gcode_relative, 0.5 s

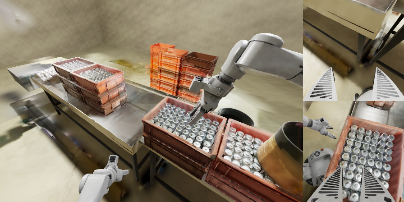R 499 -173 374, 14 28 -95, 94 -35 4, 56. L 441 242 -48, 50 2 -86, 0 -100 -3, 119. Base. Camera 57 27 799, 81 0 -59, 0 -100 0

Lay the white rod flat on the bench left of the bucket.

T1 G91 G1 X0.0 Y0.0 Z0.0 A0.0 B0.0 C0.0 S55.4
M100 (base) 22.9 -9.6 2.3
